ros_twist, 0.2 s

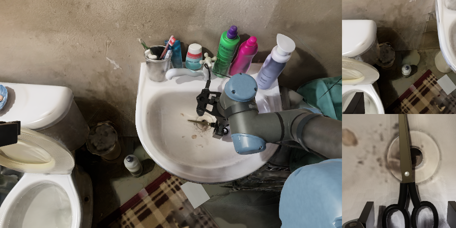R 587 -68 -102, 7 5 -100, 96 -26 5, 71. L 373 358 410, 45 -1 -89, -3 -100 -1, 88. Camera 242 67 784, 39 4 -92, 4 -100 -2

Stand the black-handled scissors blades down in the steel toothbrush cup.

right_twist: {linear: {x: -0.002, y: -0.011, z: -0.003}, angular: {x: 0.05, y: 0.02, z: -0.03}}
right_gripper: {position: 0.070}
left_twist: {linear: {x: 0.000, y: 0.000, z: 0.000}, angular: {x: 0.00, y: 0.00, z: 0.00}}
left_gripper: {position: 0.088}
